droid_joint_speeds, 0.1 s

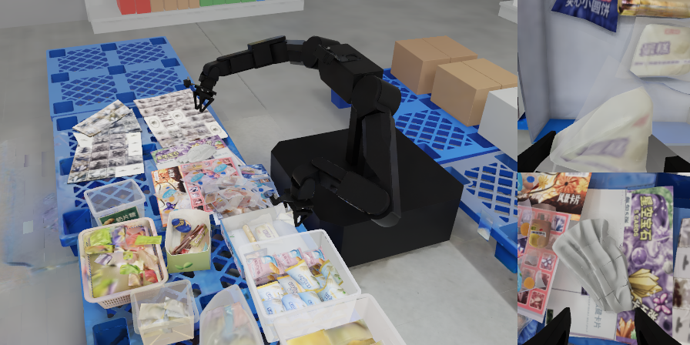R joints -19 71 25 -80 -84 13 56, 425 -495 232, 44 26 -86, 17 -96 -20, 47. L joints 30 -50 -69 127 59 73 -66, 289 230 141, 17 -4 -98, 6 -100 5, 64. Camera 867 1484 1270, -28 -78 -56, -94 34 0

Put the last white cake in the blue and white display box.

[0.00, 0.00, 0.00, 0.00, 0.00, 0.00, 0.00, 0.52, -0.44, 0.20, 0.21, -0.59, 0.16, -0.62, 0.62, 0.39]
